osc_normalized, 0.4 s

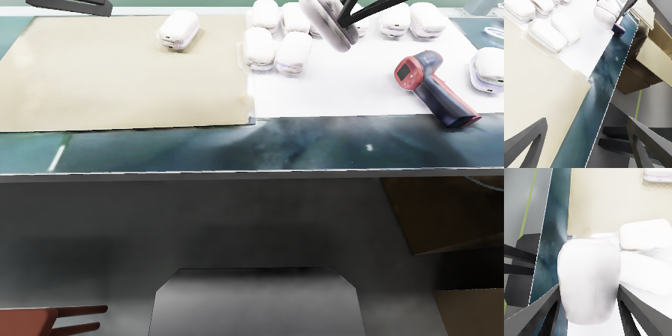R 552 -101 127, -21 65 -73, 97 4 -24, 57. L 489 179 166, 7 -80 -59, -76 -43 49, 80. Base. Camera 219 23 279, 50 -2 -86, -1 -100 1

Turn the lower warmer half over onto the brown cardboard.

[-0.146, 0.200, 0.021, 0.335, 0.192, -0.194, 0.69, -0.073, -0.167, -0.022, -0.335, -0.004, -0.035, -0.63, 0.000, 0.000, 0.000]
